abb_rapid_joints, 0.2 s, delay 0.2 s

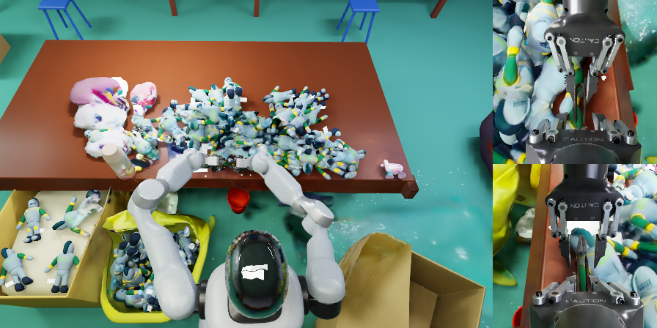R joints -3 79 -28 53 -9 -14 -44, 700 75 351, 43 53 -73, 88 -7 46, 20. L joints -29 -64 95 -54 -44 -6 29, 703 102 352, 37 -47 -80, -89 7 -45, 41. Camera -81 33 1673, 51 -3 -86, -4 -100 1
T_ROB_R: MoveAbsJ [-3.4,78.7,-27.6,53.0,-8.8,-14.3,-44.3], vmax, fine, tool0;
T_ROB_R: g_MoveTo 20.0;
T_ROB_L: MoveAbsJ [-28.7,-63.9,95.1,-54.3,-44.3,-6.4,28.6], vmax, fine, tool0;
T_ROB_L: g_MoveTo 41.2;

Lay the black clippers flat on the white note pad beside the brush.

T_ROB_R: g_MoveTo 15.4;
T_ROB_L: MoveAbsJ [-28.6,-63.8,95.1,-54.0,-44.4,-6.6,28.8], vmax, fine, tool0;
T_ROB_L: g_MoveTo 28.2;
